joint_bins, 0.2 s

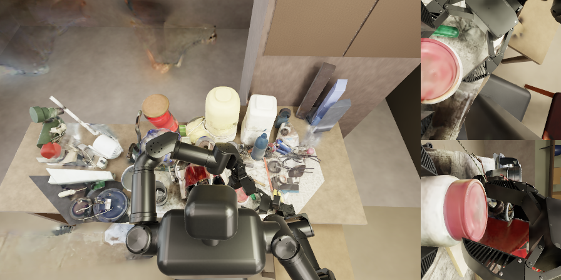R joints 46 -31 -12 -120 -21 -15 62, 226 -160 52, 33 93 -17, 94 -34 0, 86. L joints 79 175 74 -106 36 22 -60, 226 -150 95, -36 -15 -92, -40 92 0, 94. Camera -88 2 1229, 49 0 -87, -1 -100 0

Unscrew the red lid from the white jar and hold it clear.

128 128 128 128 128 128 128 190 128 128 128 128 128 128 128 254
